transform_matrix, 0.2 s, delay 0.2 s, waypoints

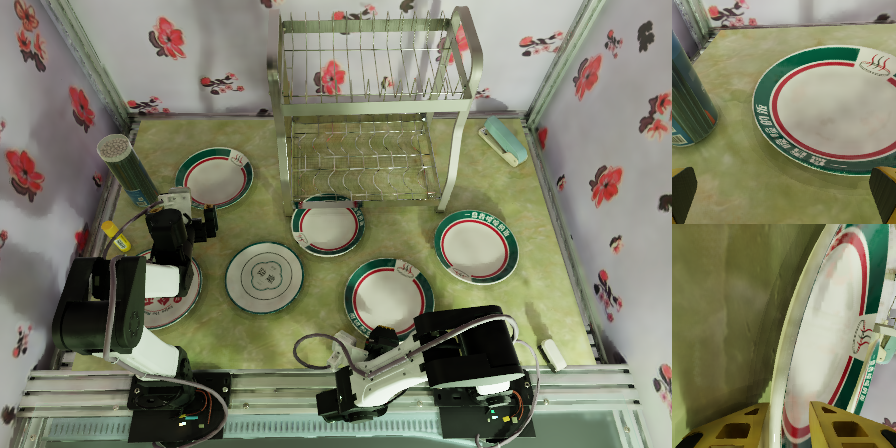R 102 -111 23, 79 -22 -57, 56 -12 82, 18. L 385 338 82, 91 17 -39, 14 -98 -10, 93. Camera -171 0 951, 51 -1 -86, -1 -100 1
right matrix: 0.254 0.558 0.790 0.102 0.967 -0.122 -0.224 -0.111 -0.029 0.821 -0.571 0.023; gripper: 0.018
left matrix: 0.396 0.145 0.907 0.385 -0.031 -0.985 0.171 0.338 0.918 -0.095 -0.386 0.082; gripper: 0.093

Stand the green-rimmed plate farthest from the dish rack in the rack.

right matrix: 0.258 0.564 0.784 0.101 0.966 -0.152 -0.208 -0.108 0.002 0.811 -0.585 0.024; gripper: 0.000
left matrix: 0.396 0.145 0.907 0.385 -0.031 -0.985 0.171 0.338 0.918 -0.095 -0.385 0.082
